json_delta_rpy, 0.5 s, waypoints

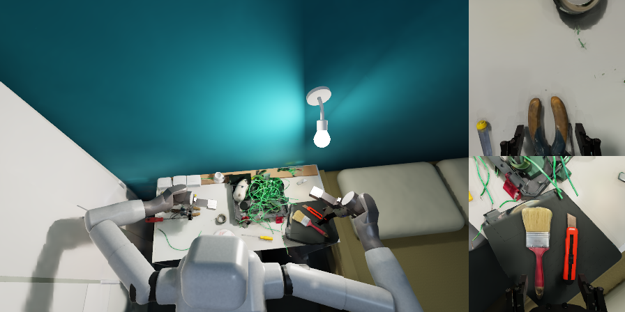R 257 -469 161, 6 18 -98, 77 -64 -7, 69. L 344 173 27, -1 0 -100, -100 10 1, 68. Camera 8 -46 1265, 47 -2 -88, -4 -100 0

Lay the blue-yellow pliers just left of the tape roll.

{"right": {"rotation": {"roll": -0.1, "pitch": 0.0, "yaw": 0.0}, "grip": 1.00}, "left": {"position": {"x": 0.3, "y": -0.1, "z": -3.6}, "grip": 0.16}}
